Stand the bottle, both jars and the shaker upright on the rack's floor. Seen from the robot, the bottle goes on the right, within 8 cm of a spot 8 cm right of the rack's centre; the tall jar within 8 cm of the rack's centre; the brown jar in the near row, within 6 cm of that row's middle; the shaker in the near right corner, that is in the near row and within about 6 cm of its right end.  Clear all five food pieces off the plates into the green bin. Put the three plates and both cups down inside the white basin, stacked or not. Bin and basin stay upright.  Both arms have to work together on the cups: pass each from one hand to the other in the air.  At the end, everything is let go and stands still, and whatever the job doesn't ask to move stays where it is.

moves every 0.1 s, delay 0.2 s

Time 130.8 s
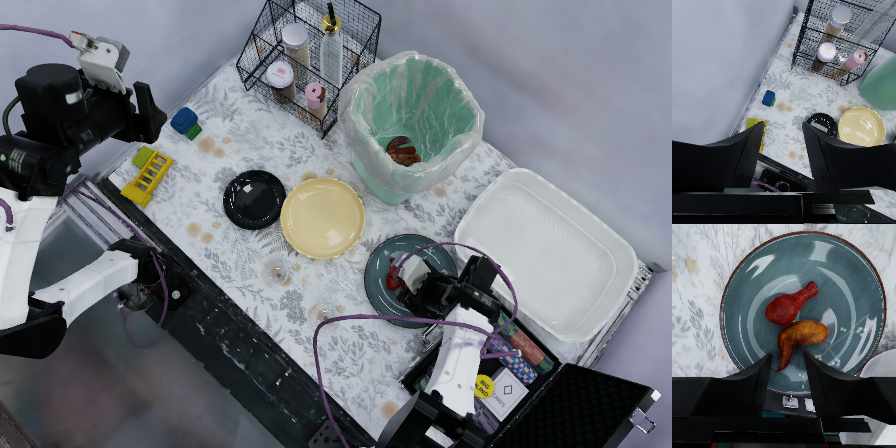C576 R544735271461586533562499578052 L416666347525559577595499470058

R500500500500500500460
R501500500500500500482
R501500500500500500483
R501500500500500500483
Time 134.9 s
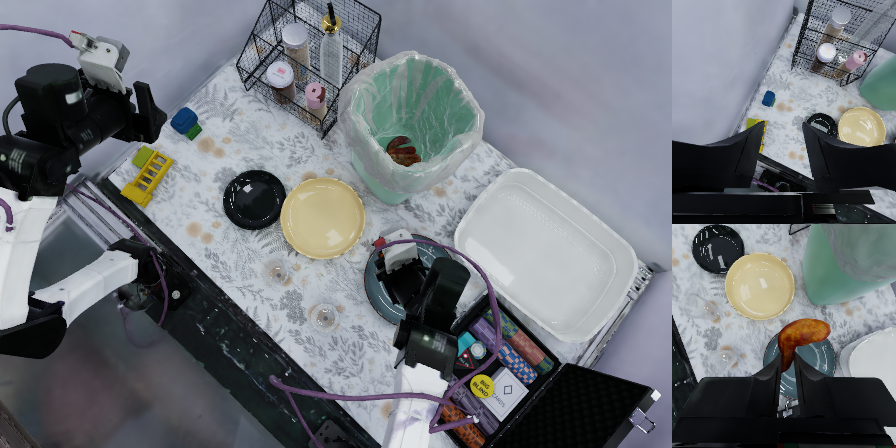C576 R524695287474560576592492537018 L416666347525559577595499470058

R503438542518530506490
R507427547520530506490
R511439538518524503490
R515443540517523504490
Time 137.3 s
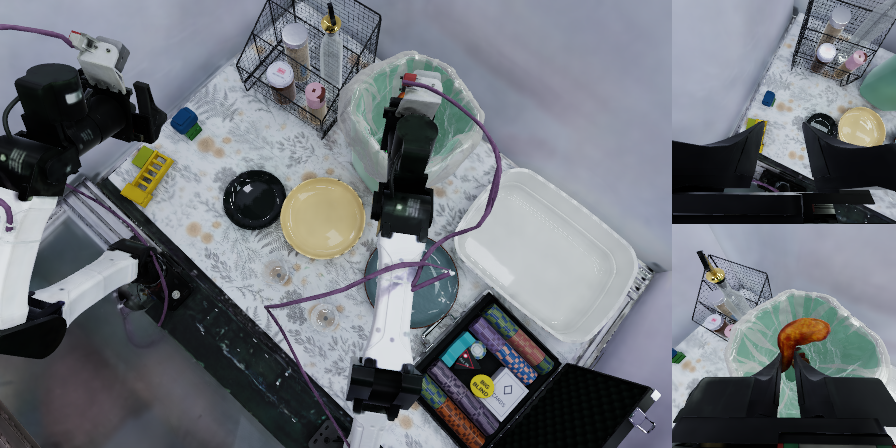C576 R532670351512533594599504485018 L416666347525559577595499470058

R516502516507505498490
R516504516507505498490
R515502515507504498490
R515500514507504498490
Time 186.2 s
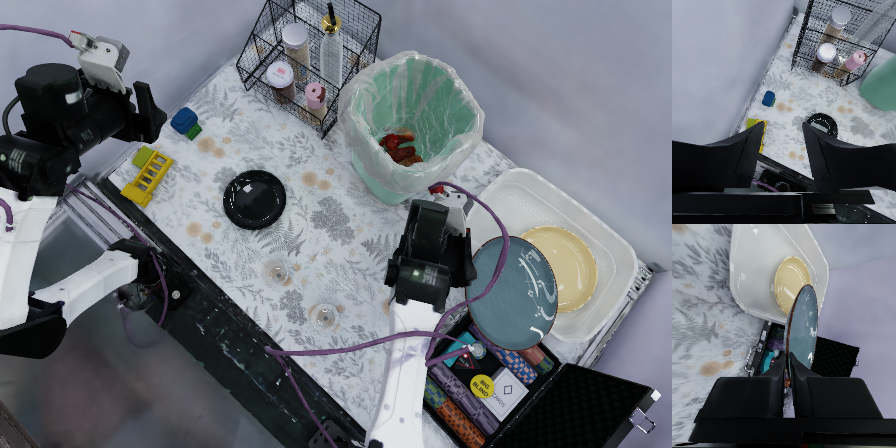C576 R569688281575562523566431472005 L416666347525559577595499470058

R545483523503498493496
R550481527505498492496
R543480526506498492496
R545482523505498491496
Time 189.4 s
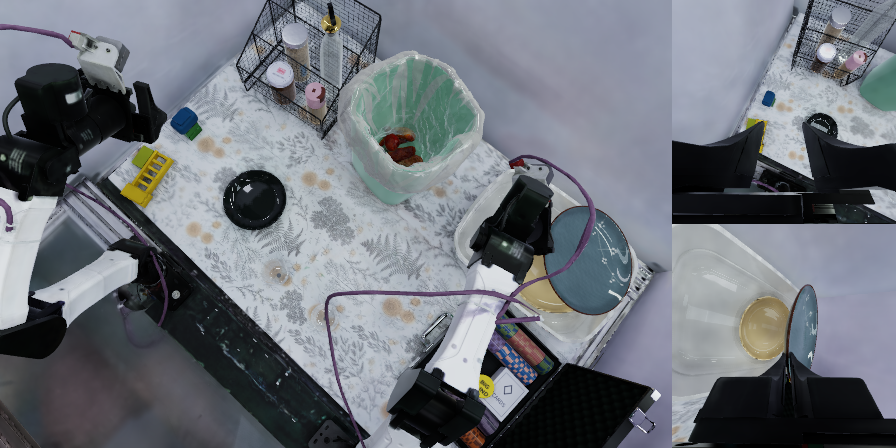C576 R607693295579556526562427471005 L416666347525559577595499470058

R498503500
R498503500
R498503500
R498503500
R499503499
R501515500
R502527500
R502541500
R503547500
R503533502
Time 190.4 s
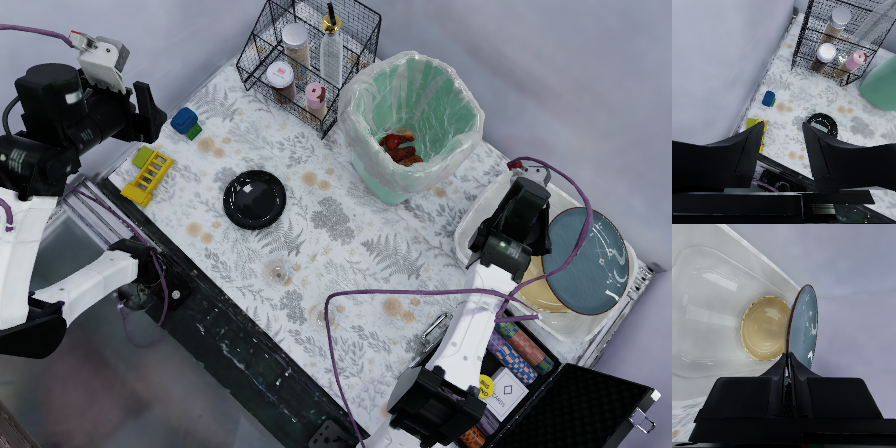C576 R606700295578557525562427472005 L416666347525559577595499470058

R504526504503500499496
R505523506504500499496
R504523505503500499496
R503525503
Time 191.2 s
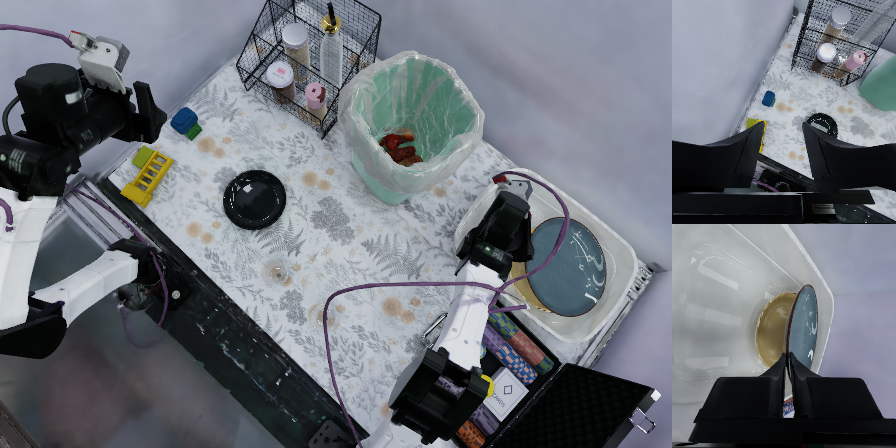C576 R607715295578557525562427472005 L416666347525559577595499470058

R500515501501500500514
R498520501500500501505
R495526501500500501505
R491533501498499504500
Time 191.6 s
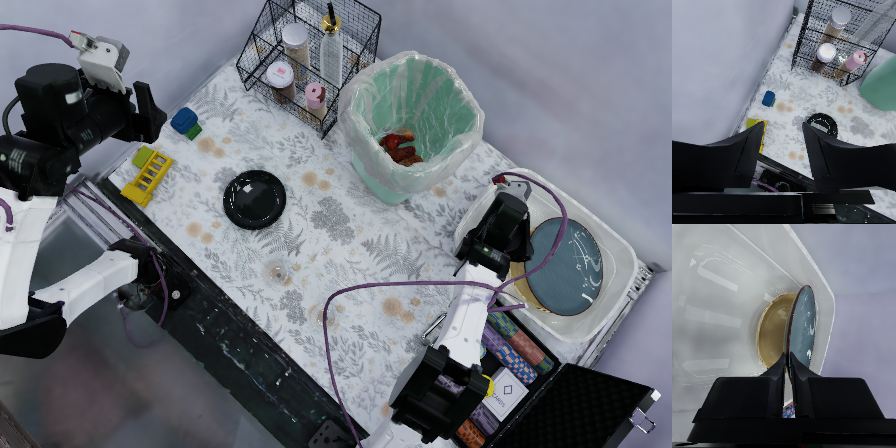C576 R608715296580554525560426469015 L416666347525559577595499470058

R489538499497498505500
R490536498497498506500
R489536498496498506500
R489536498496498506500
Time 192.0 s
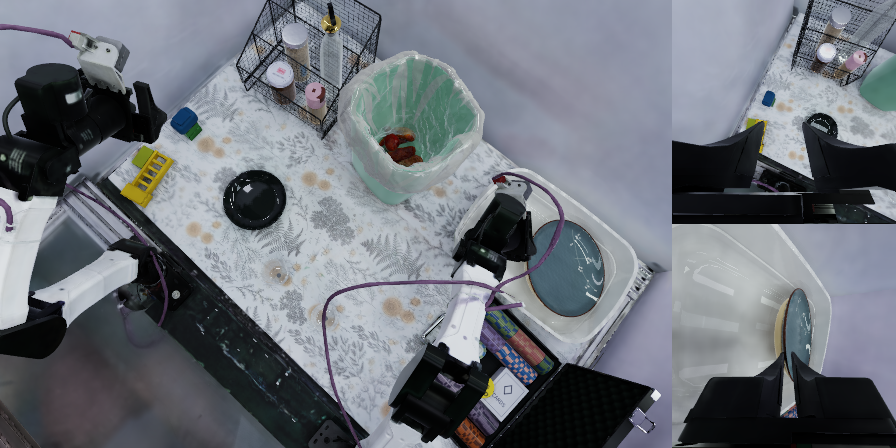C576 R608716296582552526558425467011 L416666347525559577595499470058

R489536499496498506500
R488538498496498507500
R488539498496498507500
R488536498496498507500
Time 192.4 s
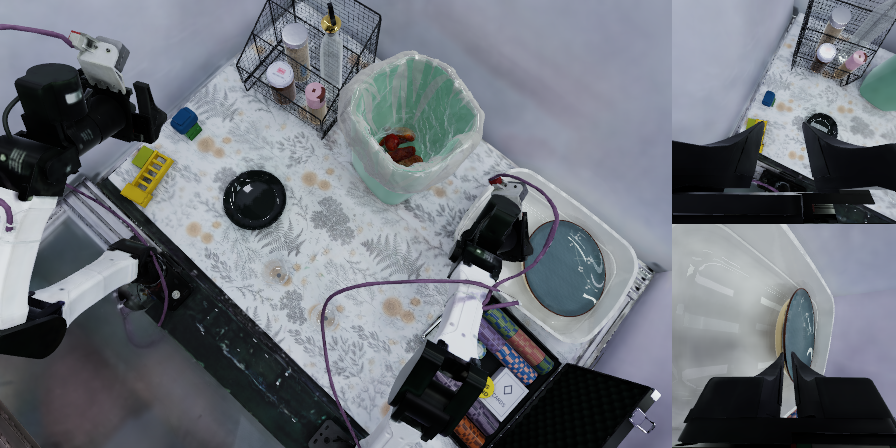C576 R607718297582551526557425467011 L416666347525559577595499470058

R489534497496498507500
R490531496496499507500
R490530496496499507500
R490530496496499507500
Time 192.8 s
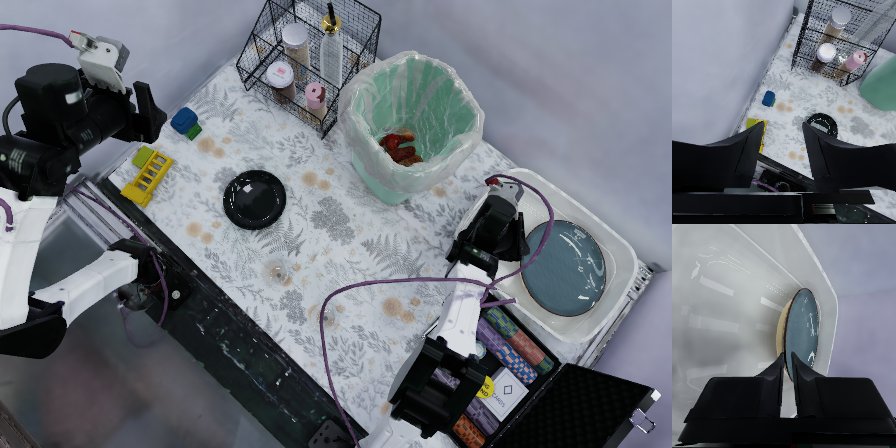C576 R607720297582551526557425468011 L416666347525559577595499470058

R491530496496499507500
R491528496497499507500
R492521497498499506500
R494511498499498505500
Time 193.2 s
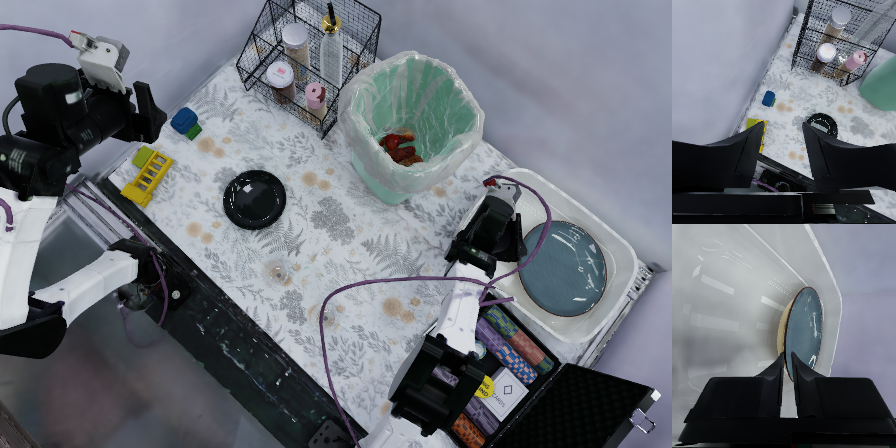C576 R606725296581553525559425469011 L416666347525559577595499470058

R497502501500498503500
R498498502
R498498502
R498498501
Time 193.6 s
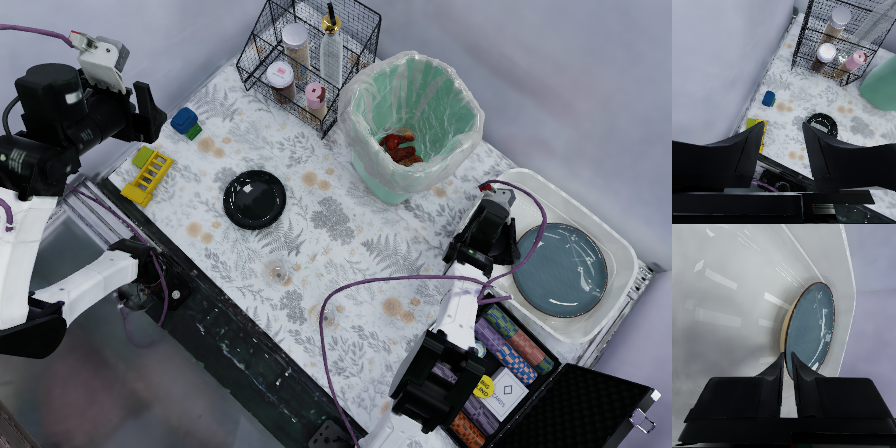C576 R605728296580556524561426470011 L416666347525559577595499470058

R499497501
R500497500
R500496500
R500496501
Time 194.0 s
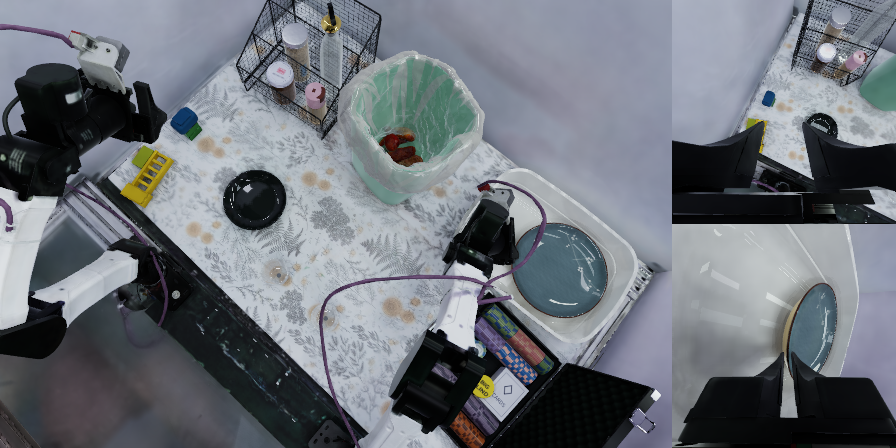C576 R604729296579557525562427471011 L416666347525559577595499470058

R500496501
R500496501
R501494500500500500507
R503492499500500500507
R498486500501500500505
R493480503
R488464504
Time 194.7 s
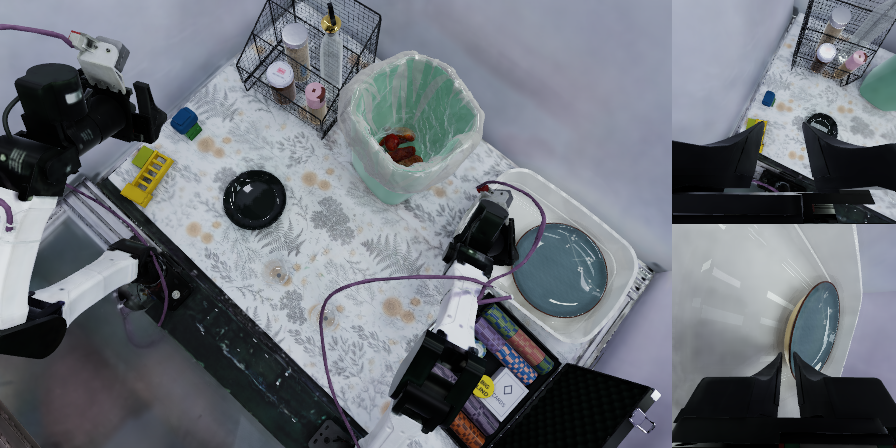C576 R604729295577558524563427473018 L416666347525559577595499470058

R485451505503501498500
R486435506503500498500
R488424506503500497500
R480427500502494497500
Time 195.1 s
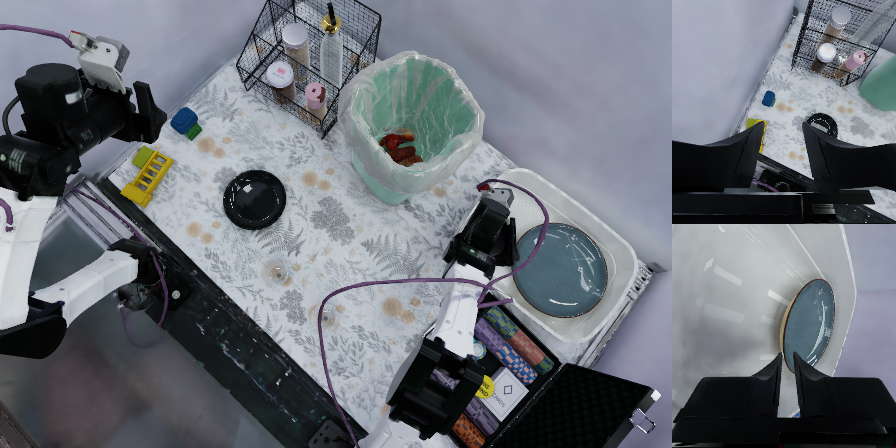C576 R601721295576559525564428473018 L416666347525559577595499470058

R471438494501488497500
R459459491498481498505
R452476493497476498505
R464493499496479499500
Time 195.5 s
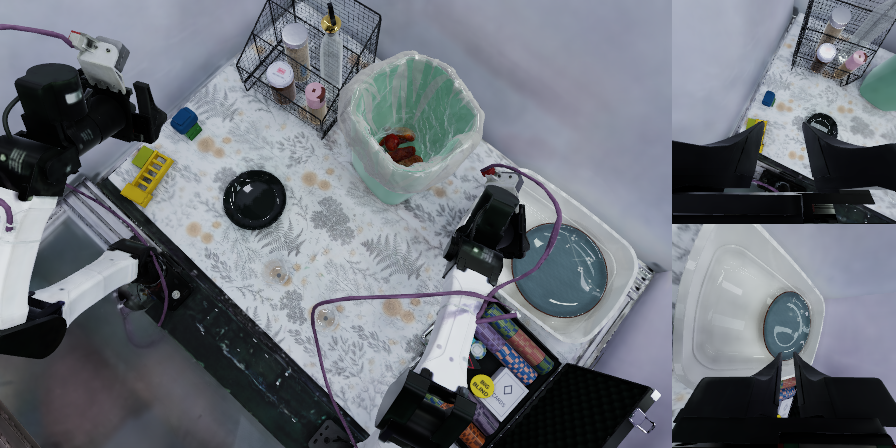C576 R594698295576556534565428473019 L416666347525559577595499470058

R465498504497478498500
R465496508499476497500
R470497507500480497500
R465492512502478496505
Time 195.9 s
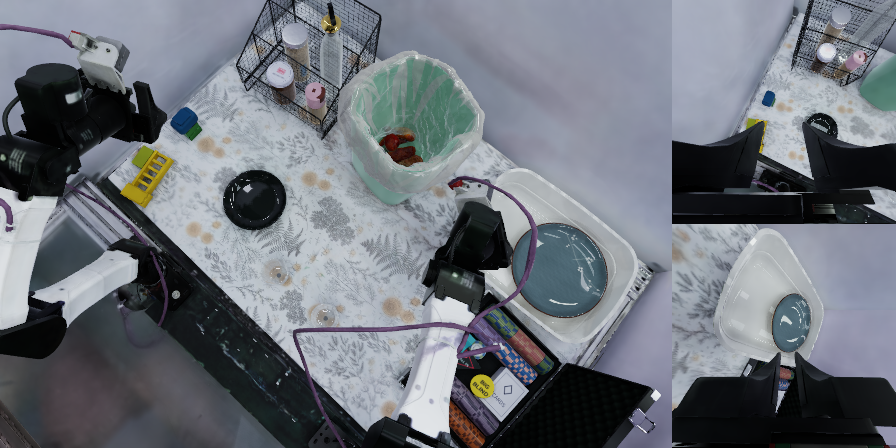C576 R581696291567559545570429490022 L416666347525559577595499470058

R463490518504477496505
R467497515503480496500
R463501518502479497500
R461503521502478496500
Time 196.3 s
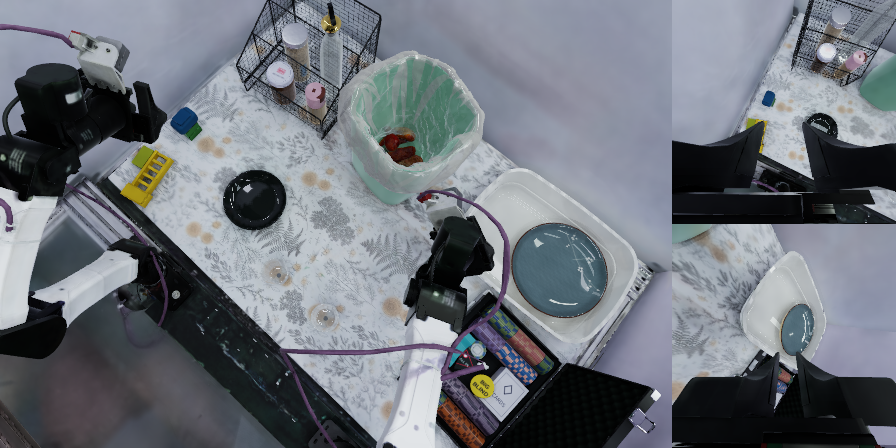C576 R569694292557559558570429504026 L416666347525559577595499470058

R463505520502479497500
R460507522502479497500
R460507524503479497500
R459508526504479496500
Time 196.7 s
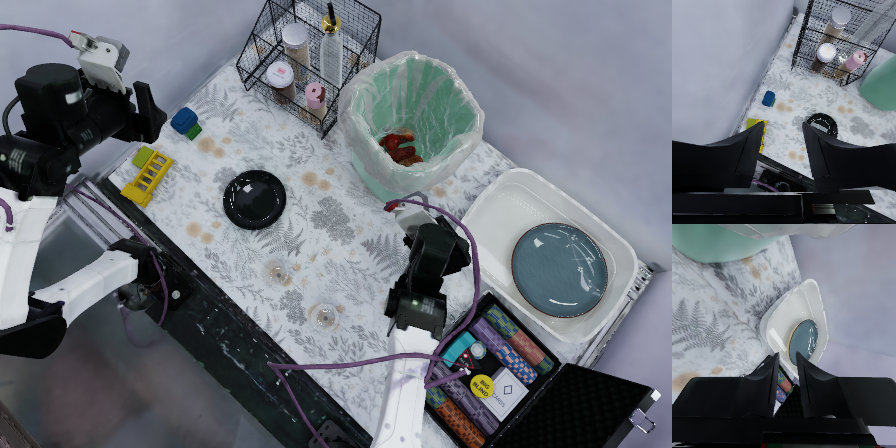C576 R557696295545559567569429517026 L416666347525559577595499470058

R457511527504479496500
R457511528504479496500
R457510529504479497500
R469508523504484497500
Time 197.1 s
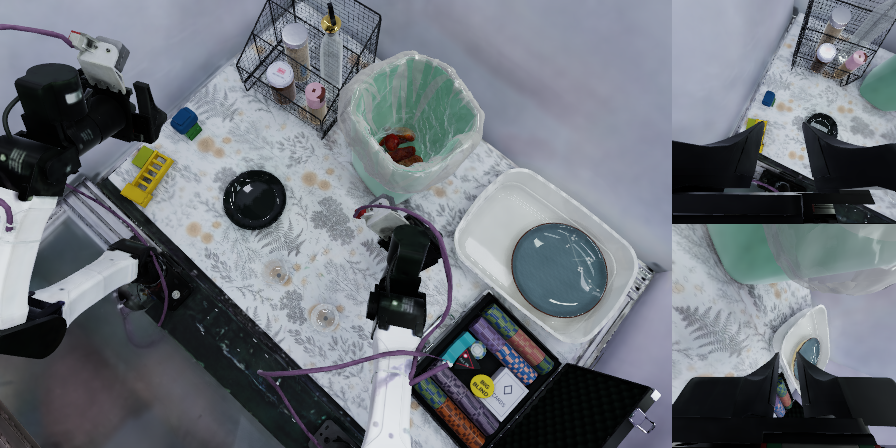C576 R544699300531559575564429529026 L416666347525559577595499470058

R468513523503484497500
R466520523501484497500
R459524526501481497500
R467524522500484498500
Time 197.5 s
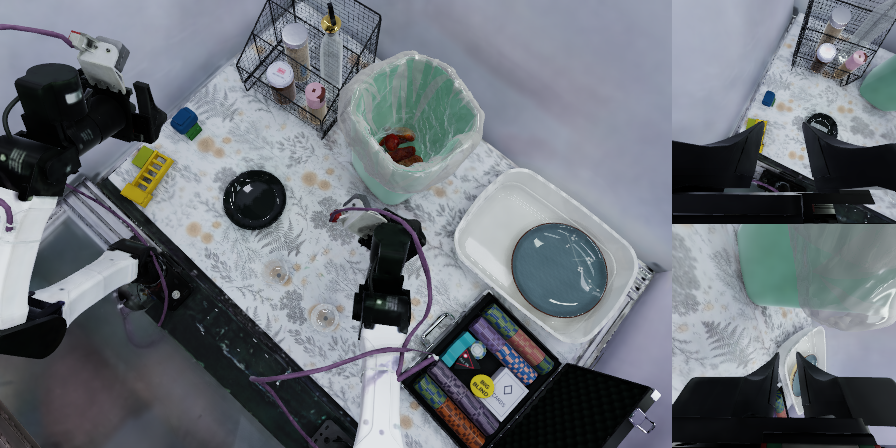C576 R534698305521556580559427535026 L416666347525559577595499470058

R466523521500484498500
R465522521501484497500
R458524524501481497500
R464522521501484497500
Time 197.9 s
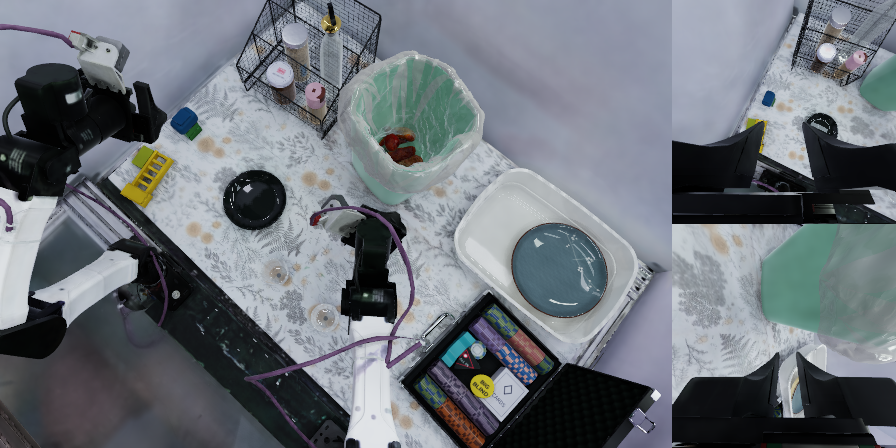C576 R524702309510556582553427544026 L416666347525559577595499470058

R463520520502484498500
R462516520503484498500
R455515521504482498500
R460515519503484498500
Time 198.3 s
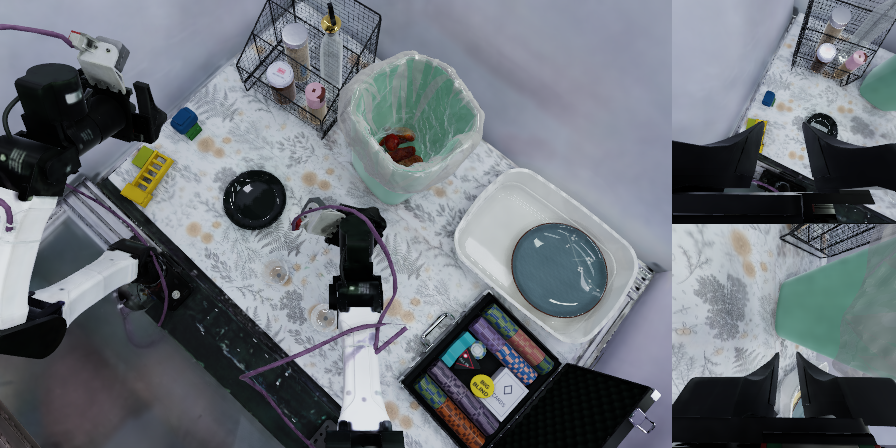C576 R513707312498557582546428551026 L416666347525559577595499470058

R458513516503485498500
R457510514504485498500
R451508513505485498500
R458507512504486498500
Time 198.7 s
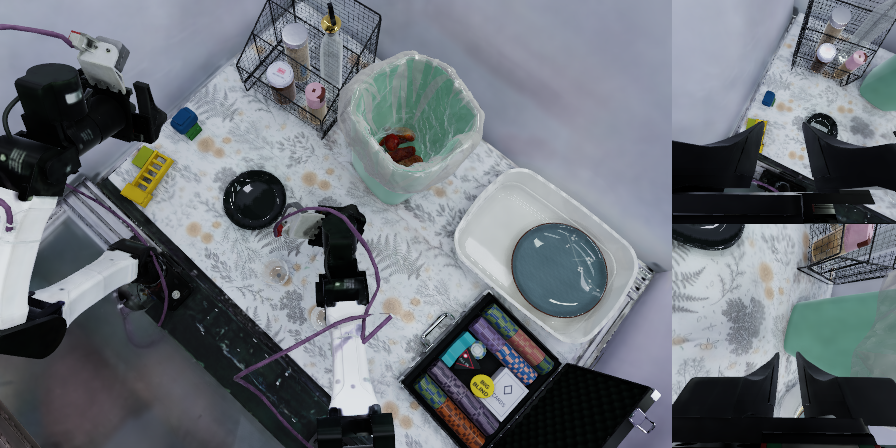C576 R502712314487558580539428558026 L416666347525559577595499470058

R457508508504488499500
R458508504504489499500
R453507501504489499500
R459508500503490499500
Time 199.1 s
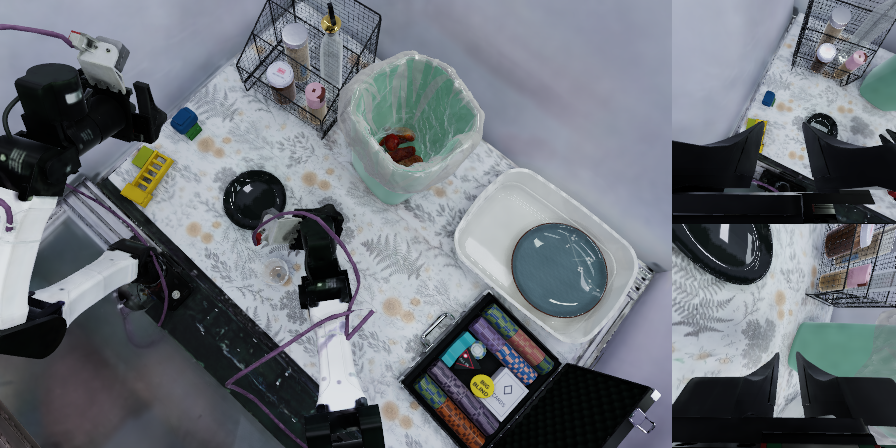C576 R489712313478557579532428561026 L416666347525559577595499470058

R460510494502492499500
R463511490502494499500
R459511485502494498500
R465510487502496499500
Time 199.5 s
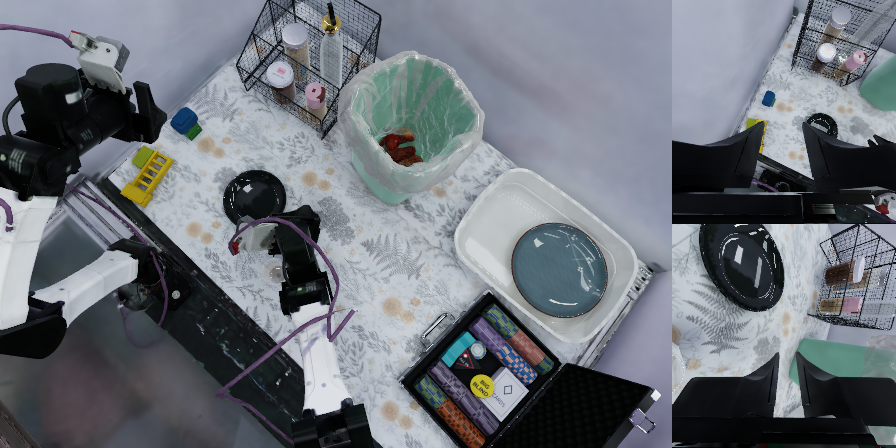C576 R476712311470556577526427563026 L416666347525559577595499470058

R467505486503498500500
R469499485504500501500
R466498481504500501500
R470495484504500501500
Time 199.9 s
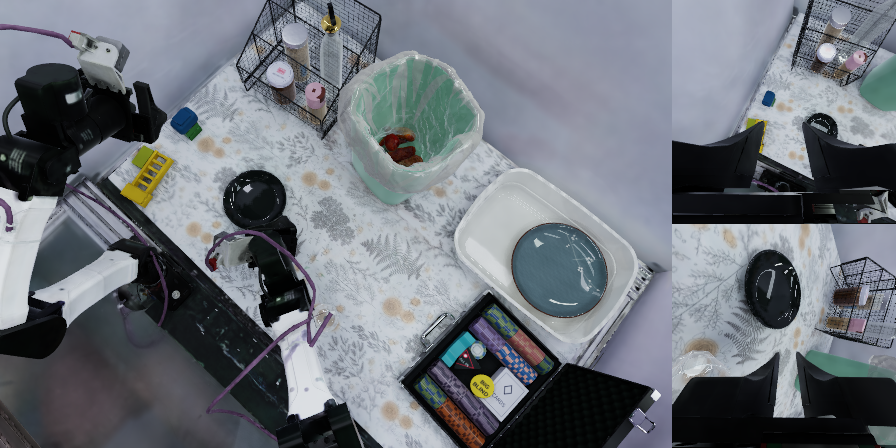C576 R465716305467558574521428566026 L416666347525559577595499470058

R469493484504500501500
R471494484504501501500
R467497480503501501500
R472499482503501501500
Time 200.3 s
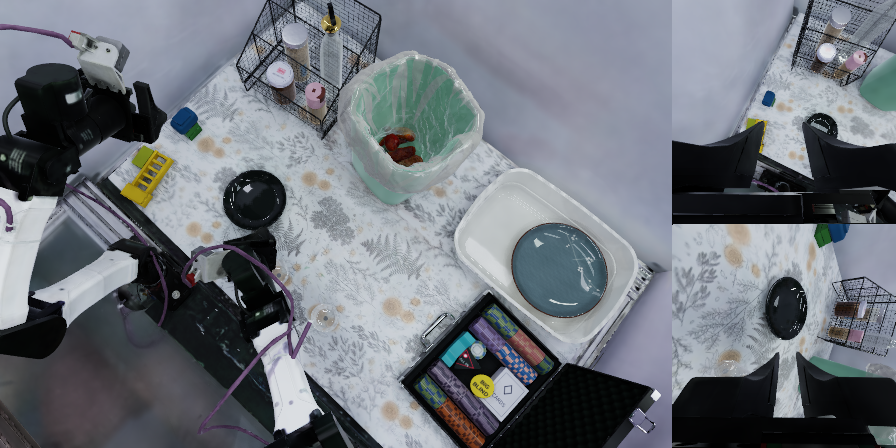C576 R454714299464557574519427566026 L416666347525559577595499470058

R474511492
R480520502502502500500
R483524508503502500500
R488529514
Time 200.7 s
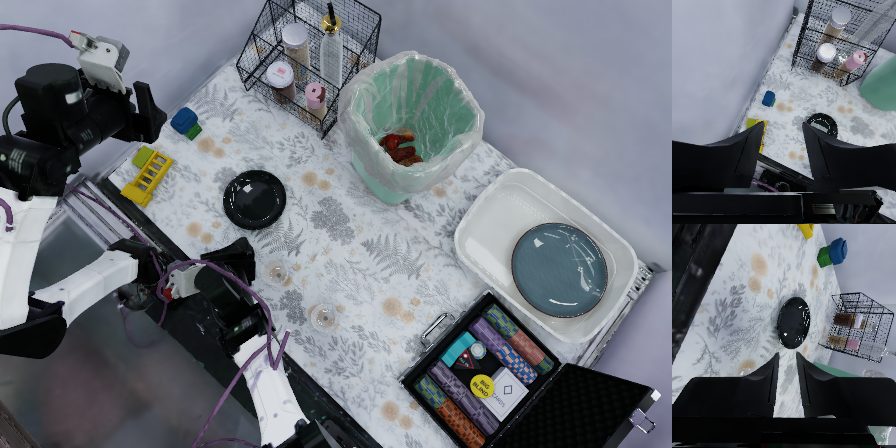C576 R445714293462556573518427566026 L416666347525559577595499470058

R492524518503502501500
R495515521504502502500
R496508523505502503500
R496505522505501503500
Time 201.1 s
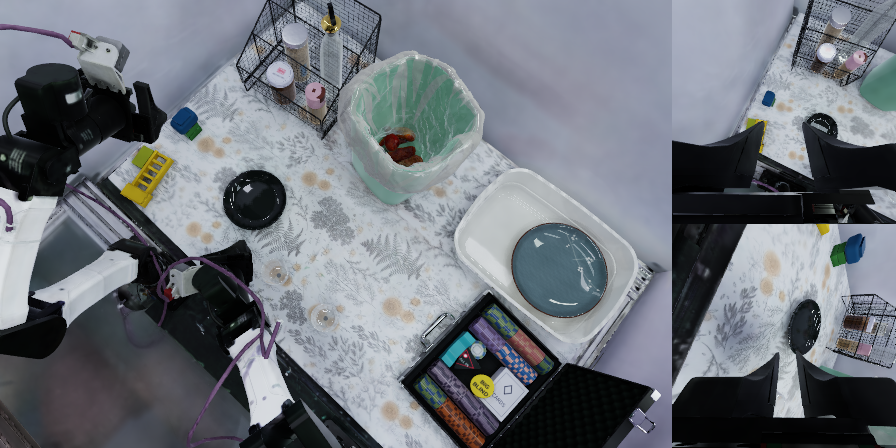C576 R443724294463560571515428568026 L416666347525559577595499470058

R497505521505501503500
R498507519505501502500
R497508517504501502500
R496508517504500501500
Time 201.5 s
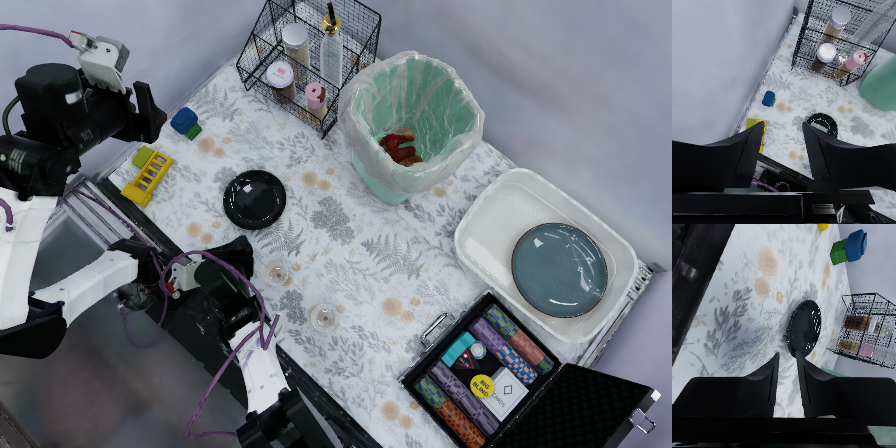C576 R443725297464558573517427567026 L416666347525559577595499470058

R496506516504500501500
R497504515504500501500
R497502512504500501500
R497502511504499501500
